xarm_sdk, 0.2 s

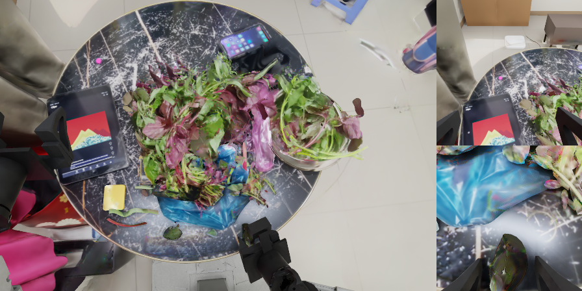R 269 -88 14, 51 23 -83, 32 -94 -6, 50. L 490 275 291, 93 -3 -38, -2 -100 1, 89. Camera 332 29 651, 26 -9 -96, -8 -99 7
right.set_servo_cartesian([268.6, -87.8, 13.9, -175.8, -33.6, 16.6])
right.set_gripper_position(472)
left.set_servo_cartesian([490.3, 274.8, 291.0, 178.4, -67.9, 0.1])
left.set_gripper_position(839)

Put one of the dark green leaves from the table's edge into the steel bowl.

right.set_servo_cartesian([270.1, -88.1, 14.0, -175.8, -33.7, 16.5])
right.set_gripper_position(416)
left.set_servo_cartesian([490.2, 274.7, 290.9, 178.4, -67.9, 0.0])
left.set_gripper_position(845)
